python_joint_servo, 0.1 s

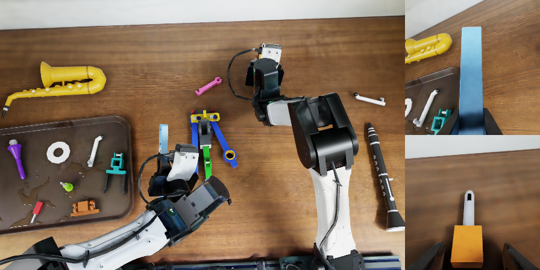R joints 13 140 77 36 21 12, 596 -176 13, 89 -18 -42, -19 -98 1, 46. L joints -57 78 32 -14 -64 -26, 264 118 132, 87 31 -39, 10 -88 -46, 17. Camera 27 35 890, 36 -1 -93, -4 -100 0
right.servo_j([0.219, 2.446, 1.352, 0.623, 0.374, 0.208])
right.gripper.move(0.046)
left.servo_j([-0.994, 1.363, 0.561, -0.237, -1.109, -0.460])
left.gripper.move(0.017)

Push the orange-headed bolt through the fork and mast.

right.servo_j([0.214, 2.466, 1.394, 0.605, 0.347, 0.205])
right.gripper.move(0.047)
left.gripper.move(0.004)
